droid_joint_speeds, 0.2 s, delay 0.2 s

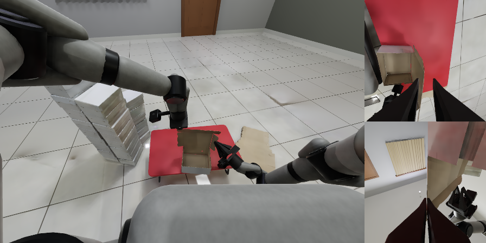R joints -37 32 -112 -55 -134 90 -24, 416 -108 135, 74 65 20, -67 74 5, 1. L joints -92 32 -99 -105 -133 -47 17, 440 66 232, 26 -5 -96, 97 3 26, 22. Torso joints 125. Base. Camera 63 60 641, 70 -1 -71, -1 -100 0

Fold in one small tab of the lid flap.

[0.00, 0.00, 0.00, 0.00, 0.00, 0.00, 0.00, 0.99, -0.14, -0.07, -0.12, 0.04, 0.11, 0.10, -0.04, 0.76, 0.000, 0.000, 0.000, 0.00]
